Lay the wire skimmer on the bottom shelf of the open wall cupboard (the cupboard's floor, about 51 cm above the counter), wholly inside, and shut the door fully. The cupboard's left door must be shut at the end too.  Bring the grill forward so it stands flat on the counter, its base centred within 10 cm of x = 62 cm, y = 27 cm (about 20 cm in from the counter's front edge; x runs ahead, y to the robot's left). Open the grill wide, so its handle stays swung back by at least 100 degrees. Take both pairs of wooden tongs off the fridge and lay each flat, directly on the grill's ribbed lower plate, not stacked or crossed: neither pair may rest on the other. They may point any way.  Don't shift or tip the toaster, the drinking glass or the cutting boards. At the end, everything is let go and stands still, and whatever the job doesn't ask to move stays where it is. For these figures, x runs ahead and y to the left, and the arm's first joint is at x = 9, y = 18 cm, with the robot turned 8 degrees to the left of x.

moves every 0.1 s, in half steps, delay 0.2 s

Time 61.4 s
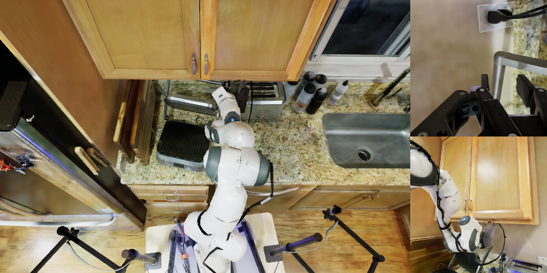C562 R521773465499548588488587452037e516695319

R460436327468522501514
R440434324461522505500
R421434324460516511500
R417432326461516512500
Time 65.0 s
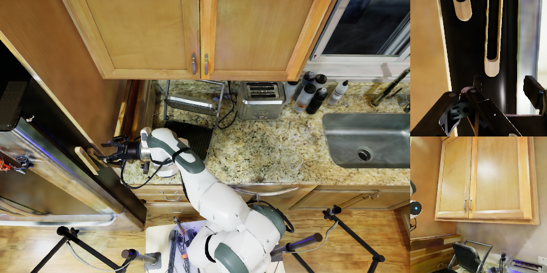C562 R392732356400508501498491400052e526688268

R497504502
hold
hold
hold
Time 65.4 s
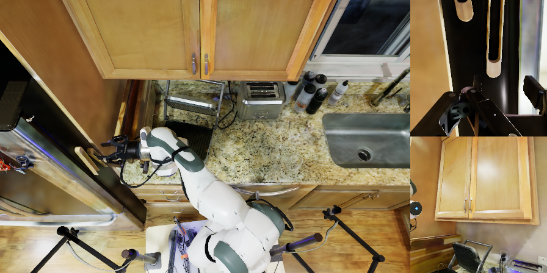C562 R391732356400509501499491400052e525687269

hold
hold
hold
hold
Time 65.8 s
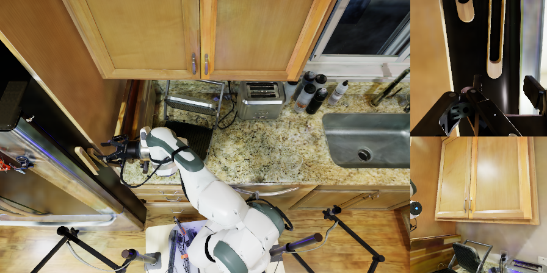C562 R391732357400509501498491400052e525687269

R477506497
R454512498
R430518500
R413524504
R414524508
R420520511
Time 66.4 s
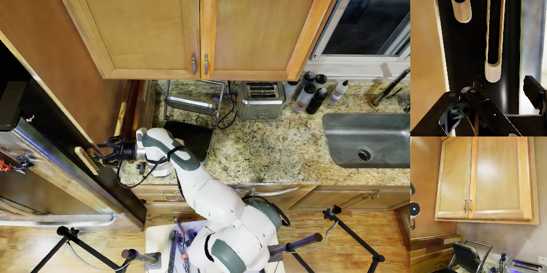C562 R385733355400509501498492400052e521686272

R433514513
R442508512
R461504512
R476502510
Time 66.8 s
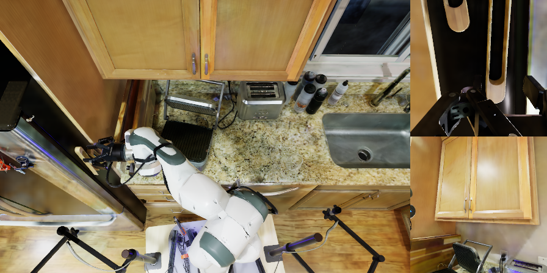C562 R375736355400509500499492400052e514684277

R489500509
R494500506
R496498505
hold
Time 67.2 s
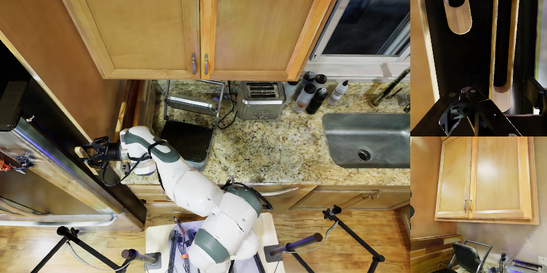C562 R372736356400509501499492400052e511684279

R499500503498502501460
R499502503500500500460
R501502502500500500460
R501502502500500500460
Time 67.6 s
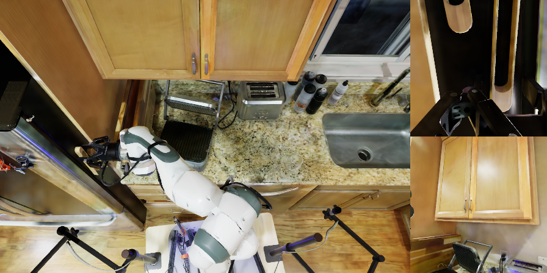C562 R372736356400509501498491400035e511684279

R501500502500500500470
R501500502500500500476
R529500501500500500476
R558500502500500500476
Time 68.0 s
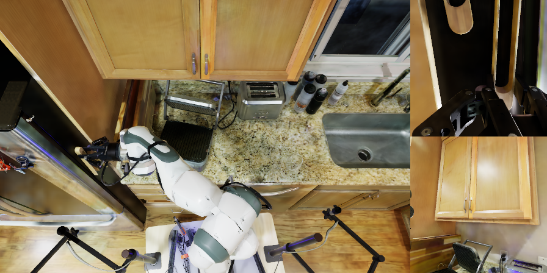C562 R372736356400509501498491400025e511684279

R593508511502498492490
R622516512503496482490
R647526523502496468490
R658536528501494460490
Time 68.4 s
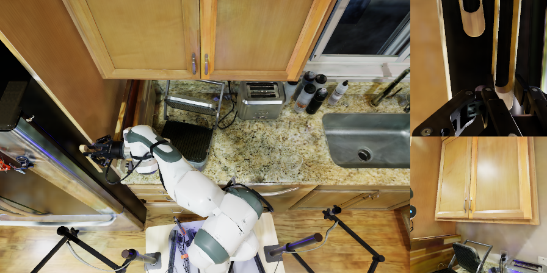C562 R379739361401514503496495400025e513684277

R661552538499496449490
R656566545498498443490e515508456
R644584553495502438490e490502476
R634598559493504434490
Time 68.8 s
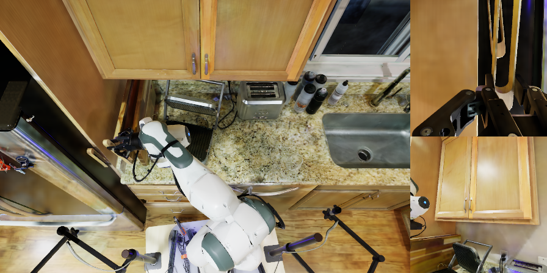C562 R402745371408539504496501400025e518685272

R616610567490508429490
R601618577489512427490
R588628587486516424490
R582634596486518424490
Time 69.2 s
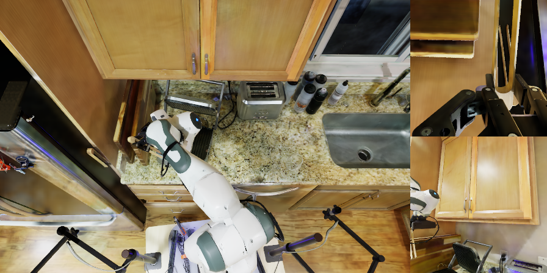C562 R424763383431572508492502400025e512685274

R579634602488520426490
R577634608489522425490
R571634613492520430490
R565634618495520435490
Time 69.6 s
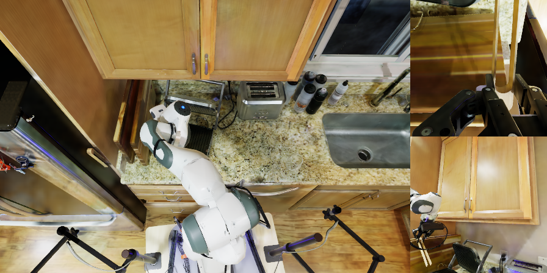C562 R437783397465593508485503401025e503685287

R555636621498518443490
R548636625499518449490
R538632624502516457490
R531626624505514462490
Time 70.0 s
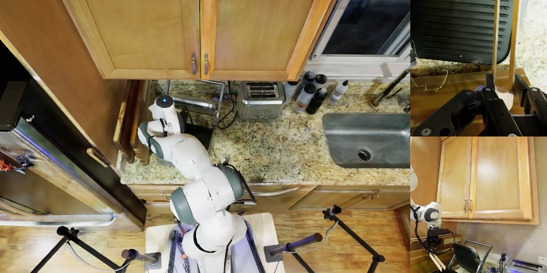C562 R446803412494599509480507402025e494689307

R526606608506512471490
R521584592506510475490
R514548562506508482490
R508518537506506487490
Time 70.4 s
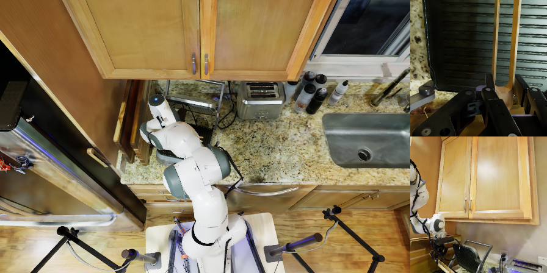C562 R449819425506599509478510403025e489696322

R507498519506506491490
R508490509505506492490
R512488504505504492490
R514492503503504493490
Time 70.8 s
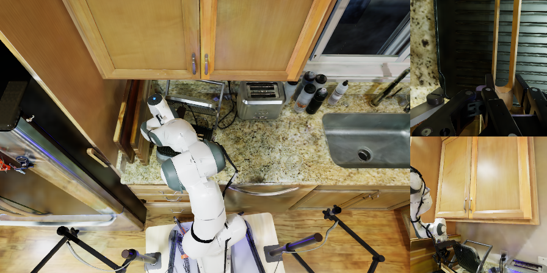C562 R448822430509599510477512403025e486701328

R512494500501504495490
R510494497
R506496494
R504496495
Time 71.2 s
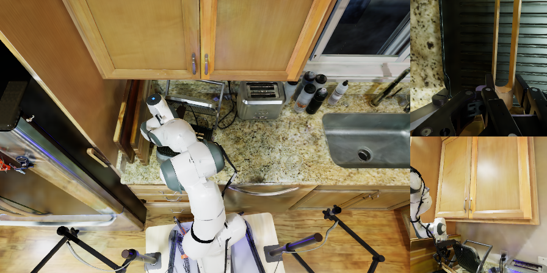C562 R450821431511599512476514404025e485701327

R503496493
R503496493
R502496496
R501496497
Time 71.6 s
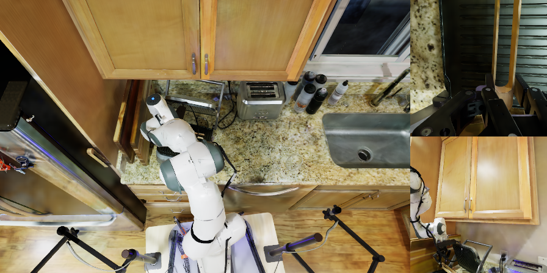C562 R450821430512599511475514404025e485701327

hold
hold
hold
hold
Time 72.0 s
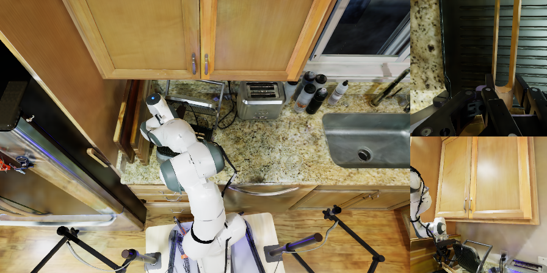C562 R450821430512599511475514404025e485701327

R501520497
R501536497
R499552498
R497562502
R495558508
R495552510
R496536512
